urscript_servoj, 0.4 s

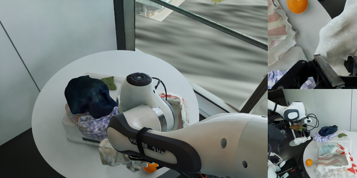R joints -10 -26 34 -150 29 128 -25, 363 196 257, 0 15 -99, -47 87 14, 45. Camera 60 336 969, 56 -33 -76, -51 -86 0
servoj([-0.1719, -0.4597, 0.5926, -2.6238, 0.5119, 2.2369, -0.4427])
rq_move(124)

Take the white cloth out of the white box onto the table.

servoj([-0.1567, -0.3235, 0.6660, -2.6664, 0.5538, 2.4226, -0.4336])
rq_move(237)
